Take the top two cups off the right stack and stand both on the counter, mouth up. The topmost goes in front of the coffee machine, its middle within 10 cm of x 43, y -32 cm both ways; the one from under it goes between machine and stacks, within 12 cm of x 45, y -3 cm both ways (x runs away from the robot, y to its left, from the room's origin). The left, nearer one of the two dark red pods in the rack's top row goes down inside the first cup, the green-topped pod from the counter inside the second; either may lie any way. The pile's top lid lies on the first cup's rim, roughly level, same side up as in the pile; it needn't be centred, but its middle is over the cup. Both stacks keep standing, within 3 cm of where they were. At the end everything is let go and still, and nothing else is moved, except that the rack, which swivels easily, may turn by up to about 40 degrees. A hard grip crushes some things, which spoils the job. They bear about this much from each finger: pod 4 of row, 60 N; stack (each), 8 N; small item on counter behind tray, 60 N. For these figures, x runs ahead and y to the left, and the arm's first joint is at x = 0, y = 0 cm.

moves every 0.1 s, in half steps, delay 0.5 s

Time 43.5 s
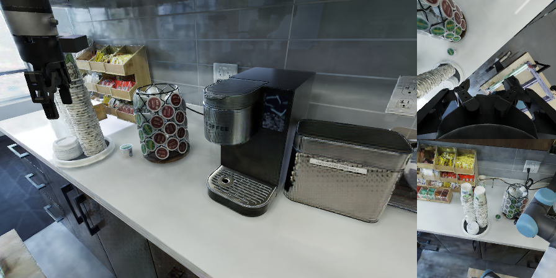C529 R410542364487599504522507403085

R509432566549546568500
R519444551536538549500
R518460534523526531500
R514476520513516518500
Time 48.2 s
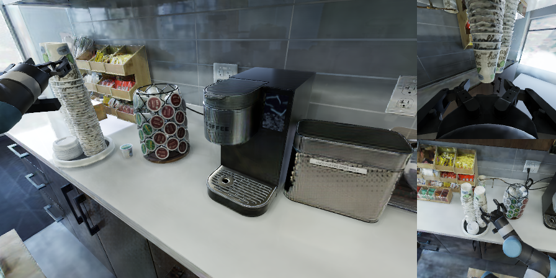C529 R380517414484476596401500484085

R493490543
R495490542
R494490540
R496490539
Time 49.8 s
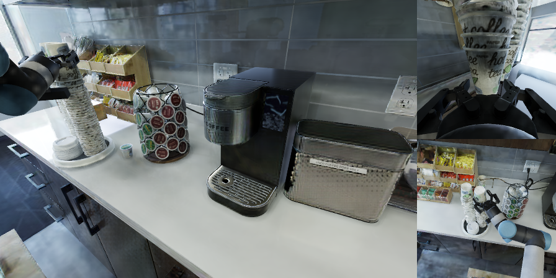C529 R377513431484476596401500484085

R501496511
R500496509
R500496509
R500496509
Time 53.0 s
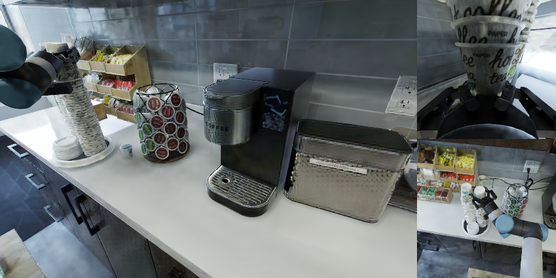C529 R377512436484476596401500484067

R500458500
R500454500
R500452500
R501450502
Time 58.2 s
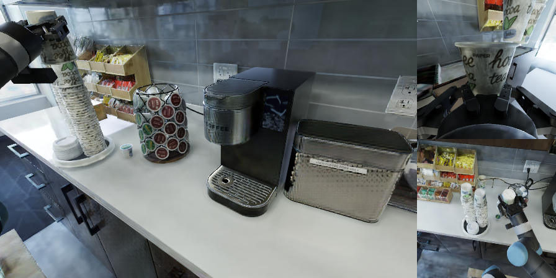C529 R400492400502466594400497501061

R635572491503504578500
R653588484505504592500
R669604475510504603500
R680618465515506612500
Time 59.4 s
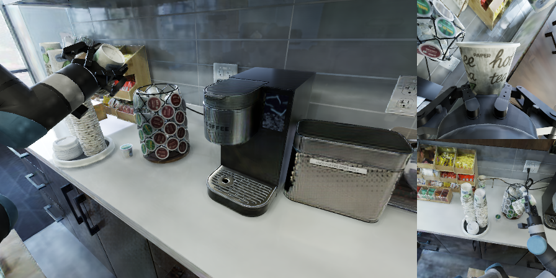C529 R440517394532474591437422500061

R632682395554526625500
R621690386561530626500
R609694383564532624500
R594692384566534619500
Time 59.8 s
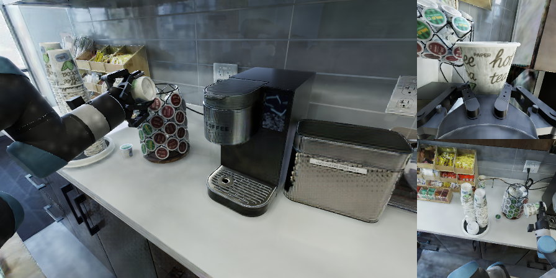C529 R460535385548482586481402490061

R577686385566536613500
R561676390565536607500
R549666396562538597500
R536652406558536588500
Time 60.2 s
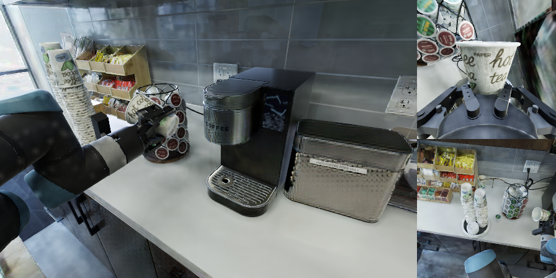C529 R476555373563493577528409469061

R525636416554534579500
R516620426549532568500
R512602439541528556500
R507580453534522544500
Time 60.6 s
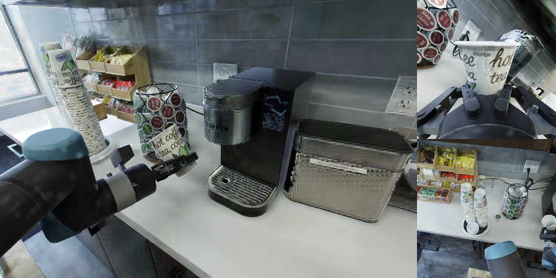C529 R486577359574506567558443442061

R504558465523516531500
R502538479515510522500
R501524488508506512500
R499514494503504507500
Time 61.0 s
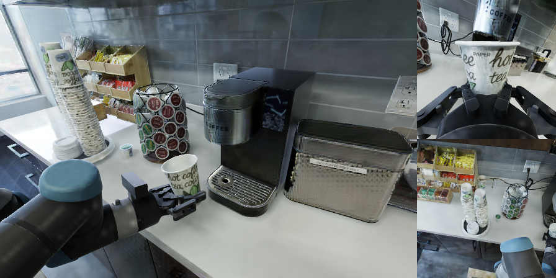C529 R489594349579518559562480424061

R501510497
R501506497
R500506500
R500504500
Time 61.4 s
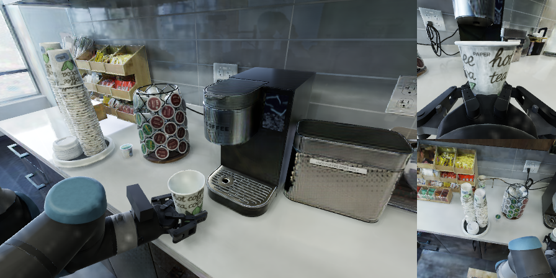C529 R490601344580523555557497418061

hold
hold
hold
hold
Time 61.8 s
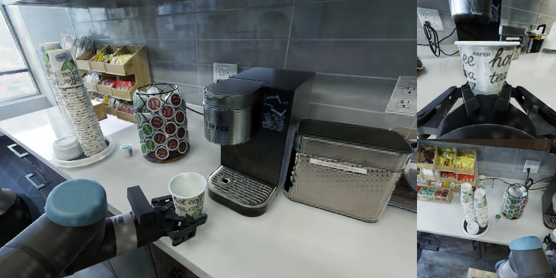C529 R490602344580524555556499417061

hold
R501510502
R500522500
R500532500
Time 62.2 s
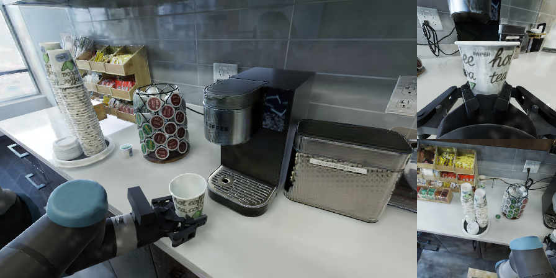C529 R490603344580524554556500417061

R500534500
R498534501
R498528501
R498524501
R498518501
R498514501
R498508501500500500524
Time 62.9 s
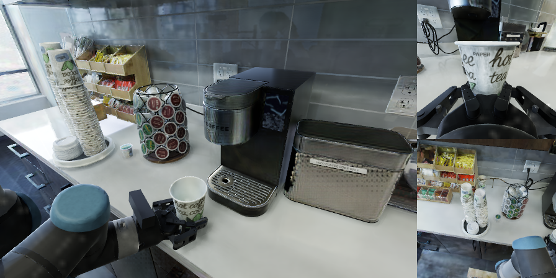C529 R490606344580524554556500417061

R497506499500500500524
R497504499500500500524
R497502499500500500524
R488498492500500500512
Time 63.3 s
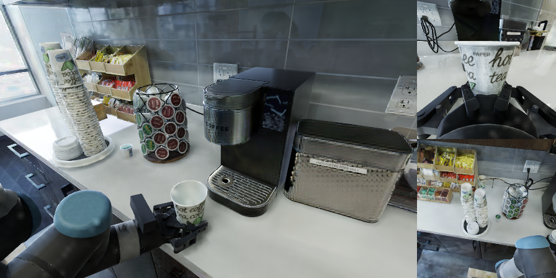C529 R490609344580524554556500417061

R480494485
R471490480
R468488478
R472488482
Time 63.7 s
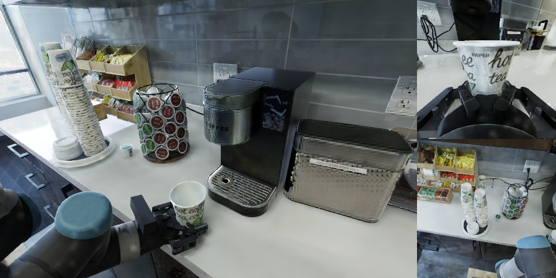C529 R490610344580524554556500417085

R474482481
R474478481
R473472480
R474472481
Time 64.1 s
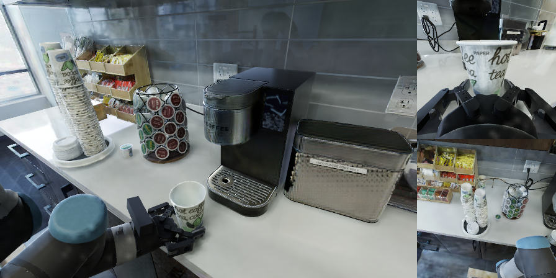C529 R488610342580524554556500417085

R477466484
R481462487
R482456489
R484454490
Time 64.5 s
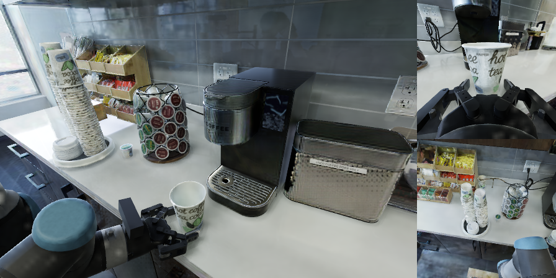C529 R484608340580524554556500417085

R488464492
R493474494
R498484496
R501490497
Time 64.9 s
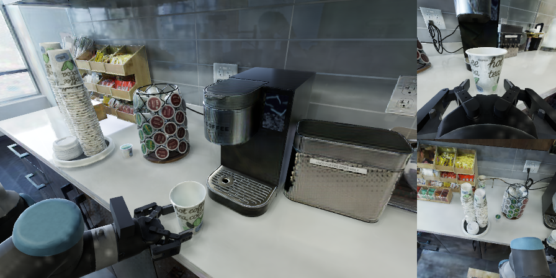C529 R482604338580524555556500417085

R501492497
R502494499
R502496499
hold
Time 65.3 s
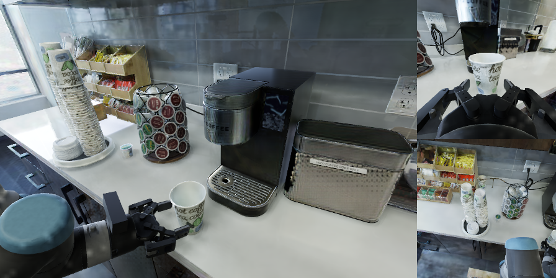C529 R480601337580524555556500417085

hold
hold
hold
R497498499499498498500
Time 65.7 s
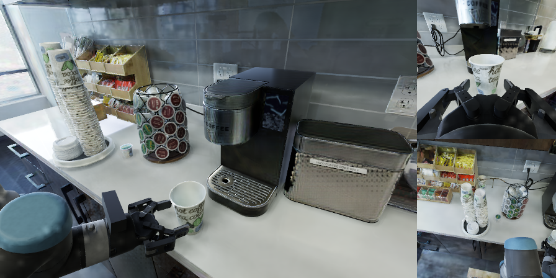C529 R480600337580524555556500417085

R493490499496494491500
R483480497490488478500
R470466496482482462500
R455456494474474448500
R440450495465470435500
R425448495456466424500
R411454499450464415500
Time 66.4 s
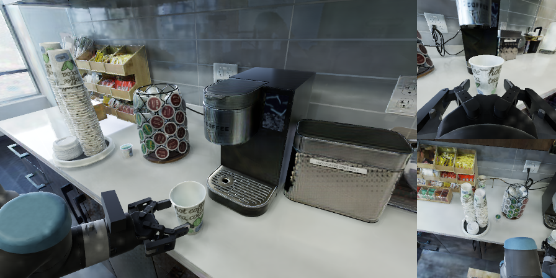C529 R480599337580523555557498418085

R402462502444464412500
R395476507441464411500
R392490510440466413500
R398502512443468420500
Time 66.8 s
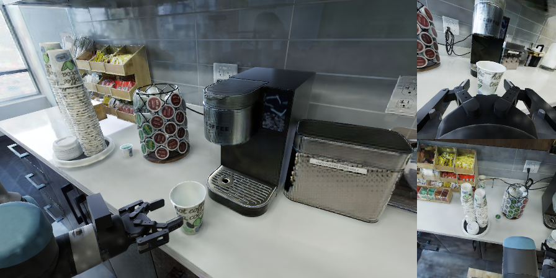C529 R475594336578513561562479425085

R407512512447472430500
R422516512457478441500
R441516510467484458500
R461512507478490473500
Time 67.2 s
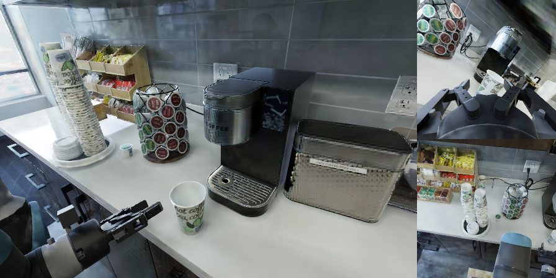C529 R464588336571501571558442443085

R478508506488494484500
R488504503494496492500
R495504503
R496502502
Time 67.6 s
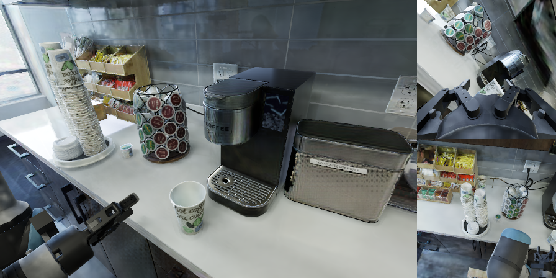C529 R453589337561497579541416465085

hold
R498500505499500498500
R499498512495498494500
R498492525487494486500
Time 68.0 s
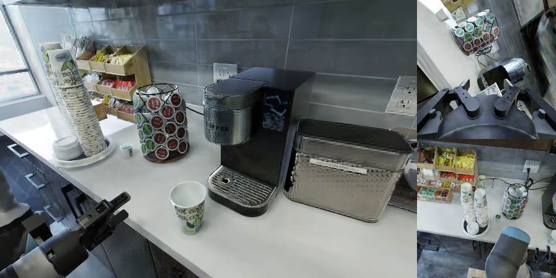C529 R450590338558497581534410473085

R498484543479490474500
R497476561470484463500
R494464582464480451500
R490454602458474438500
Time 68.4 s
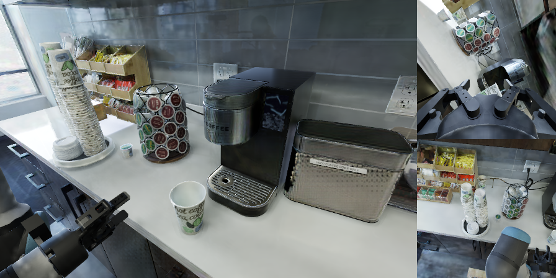C529 R449590338558497582534410473085

R482440623455470426500
R471426641454466415500
R457410659455464404500
R438394676460462395500
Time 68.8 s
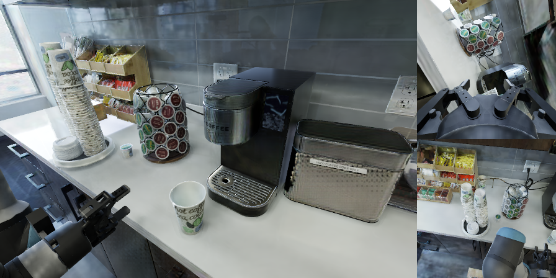C529 R449588343554499584526405482085

R417378686466462388500
R394364695474460382500
R411392649484470408500
R392384647490470408500
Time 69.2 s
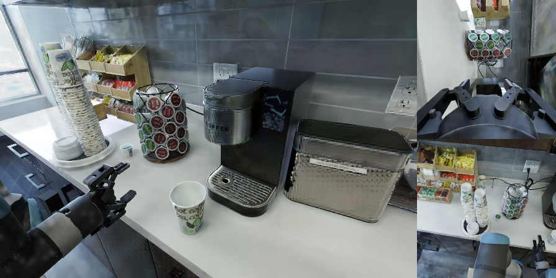C529 R447582356543501590498400502085

R371374646496470407500
R344358649503468402500
R370384615503476421500
R354376609510476421500
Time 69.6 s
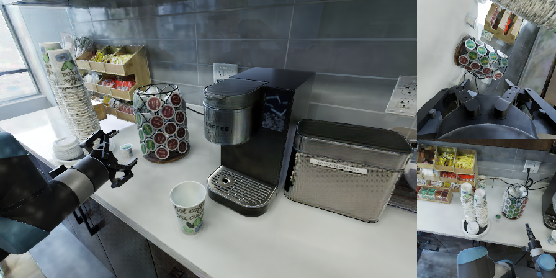C529 R439569378528499596454412513085

R341372600515476423500
R325364594519476423500
R316360583524478423500
R319366566525480431500
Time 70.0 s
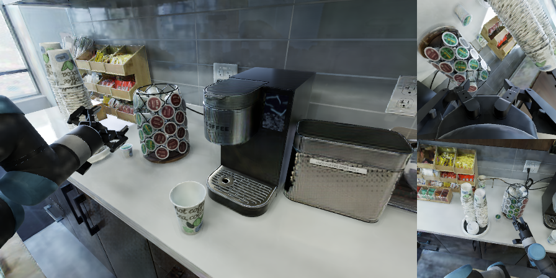C529 R424555396514494599422437507085

R336380550525484440500
R364400534522486452500
R397426521515490466500
R434450511510494480500
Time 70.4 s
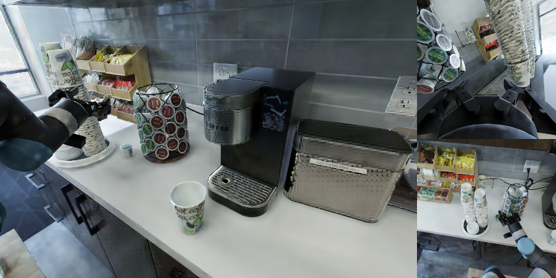C529 R406540409500487599406466496085

R460470505506496489500
R479482503504498494500
R489488501
R496492500
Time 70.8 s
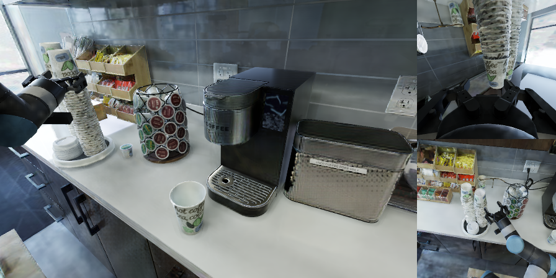C529 R386526416488479597401493486085

R498492501
R498494501
R498496501
hold
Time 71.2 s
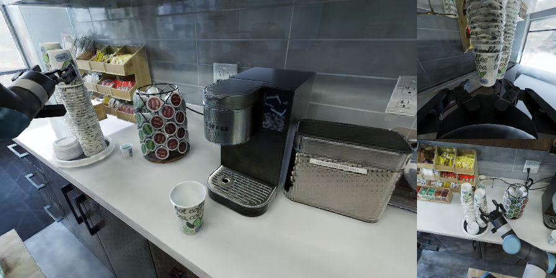C529 R380522417484476596401500484085

hold
hold
hold
R499500512
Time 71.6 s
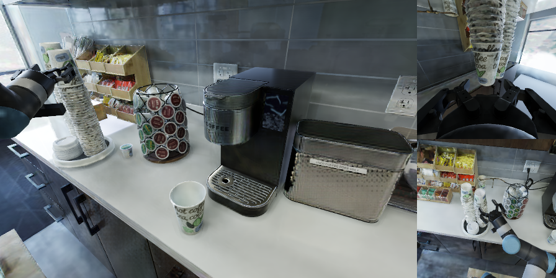C529 R380521417484476596401500484085

R498498523
R496498535
R497498532
R496498535
R495498537
R496498539
R495498533
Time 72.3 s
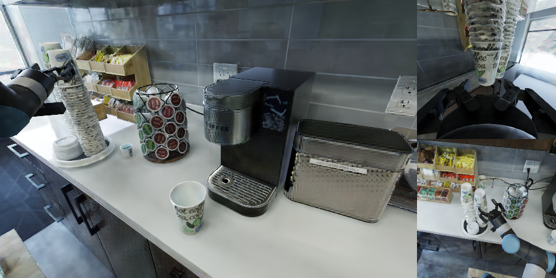C529 R379521418484476596401501484085

R495498533
R497498532
R496498530
R496498530
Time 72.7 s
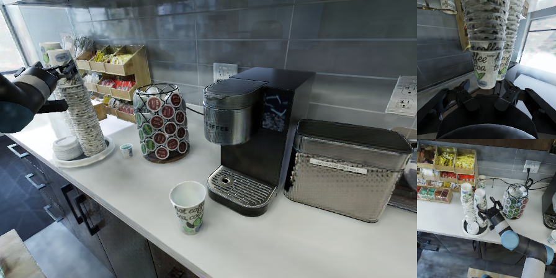C529 R379520422484476596401501484085

R497498526
R498498525
R498498523
R498498521
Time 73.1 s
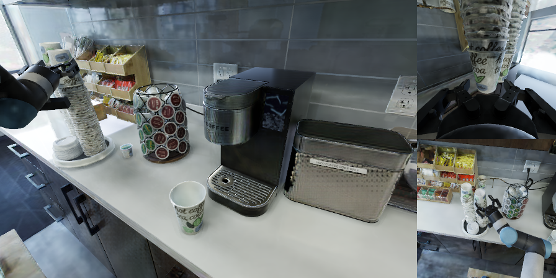C529 R378519426484476596401501484085

R498500521
R498500519
R499500516
R499500516
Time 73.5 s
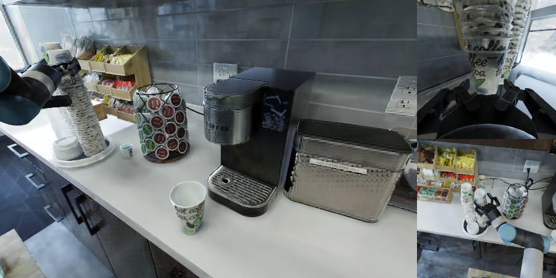C529 R378519429484476596401501484085

R500500513
R499500512
R499500512
R501500511
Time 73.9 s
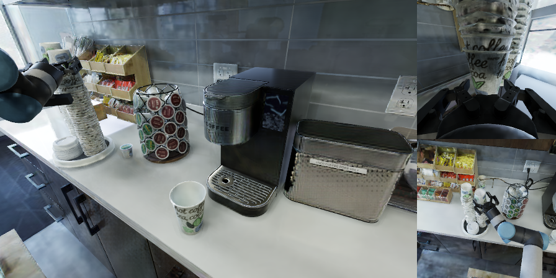C529 R377518431484476596401501484085

R500502509
R500502509
R500502509
R500502509
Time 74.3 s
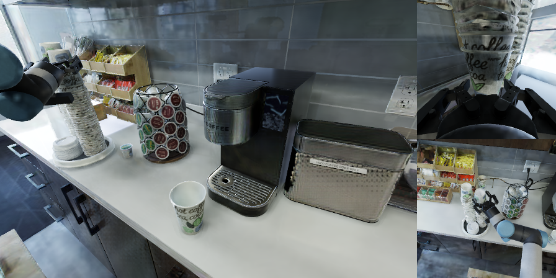C529 R377518433484476596401501484085

R500502509
R500502509
R500502509
R500502509
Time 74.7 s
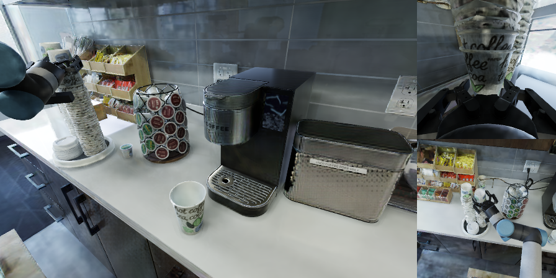C529 R377518434484476596401501484085

R501502506
R501502506
R501502506
R500502504
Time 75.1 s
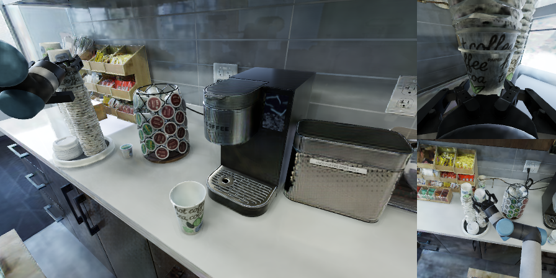C529 R377518435484476596401501484085

R500502504
hold
hold
hold
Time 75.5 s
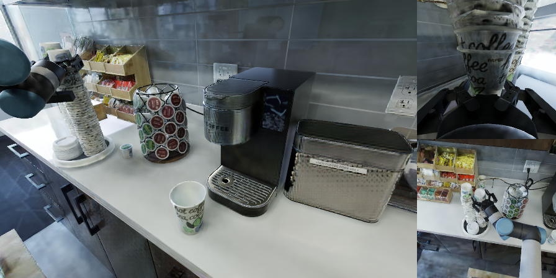C529 R377517436484476596401501484085

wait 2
R502500499500500500477
R502500499500500500477
R502498499500500500477
hold
R500498500500500500489
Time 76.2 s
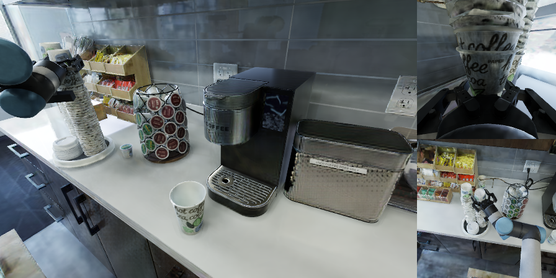C529 R377518436484476596401500484085

hold
R499486498
R499474498
R499464498
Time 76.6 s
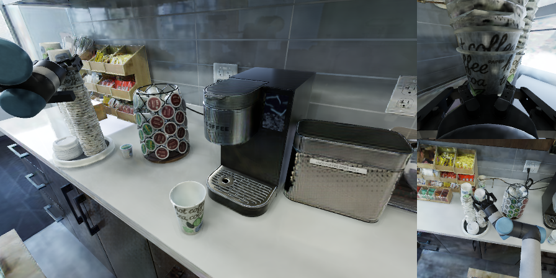C529 R377518436484476596401500484067

R499460498
R500456500
R500454500
R500452500
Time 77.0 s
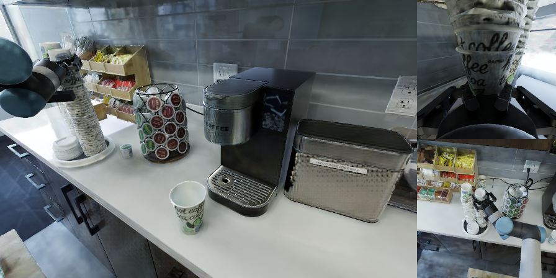C529 R377517436484476596401500484062

R499454498
R497452499
R497452499
R497450499
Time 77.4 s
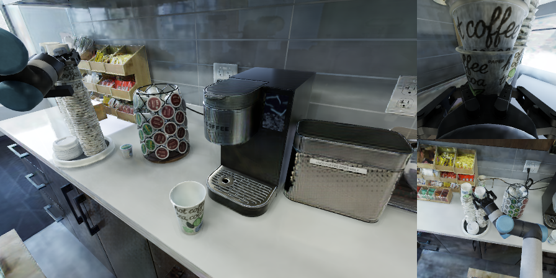C529 R377513436484476596401500484062

R497452499
R497450499
R497450499
R497450499
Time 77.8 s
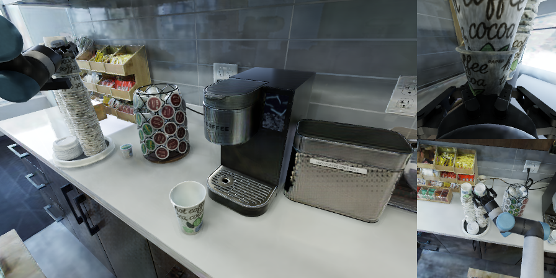C529 R377507436484476596401500484062

R499452498
R500452500
R500454500
R500452500
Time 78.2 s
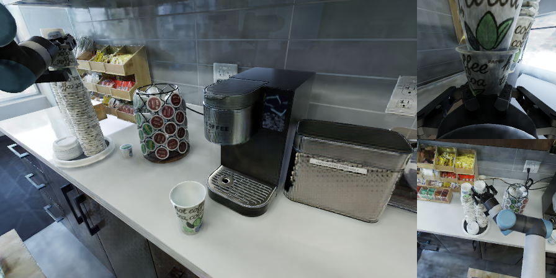C529 R377502436484476596401500484062

R500454500
R500466500
R500478500
R501488502
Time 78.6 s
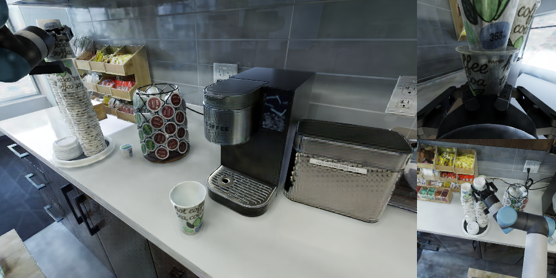C529 R377496436484476596401500484062

R501496502
hold
hold
hold
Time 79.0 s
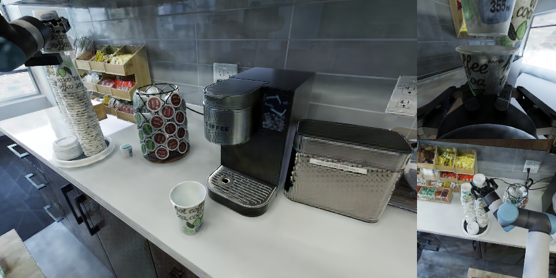C529 R377490436484476596401500484062

hold
R500500496
R504494480505500502500
R511488457509496505500
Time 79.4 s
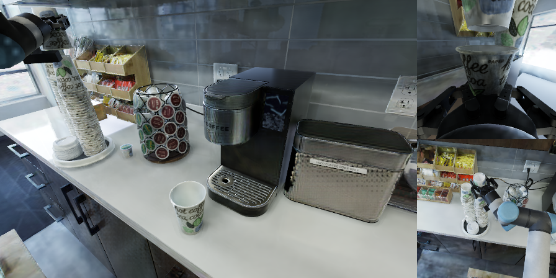C529 R377489436484476596401500484062

R516482431513494505500
R518482406517492503500
R516490387516490501500
R510506374513488499500
R502526371506488495500
R497550376500490491500
R494574386491494491500
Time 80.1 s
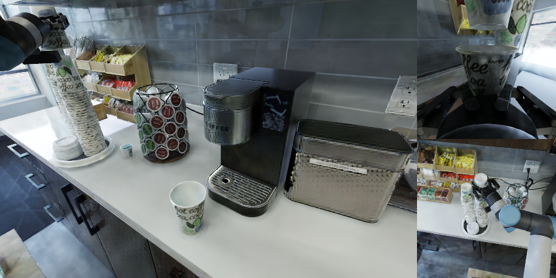C529 R378488432484473595401499483062

R494592401484500490500
R498604419480504490500
R501606436477508489500
R504596452478508490500
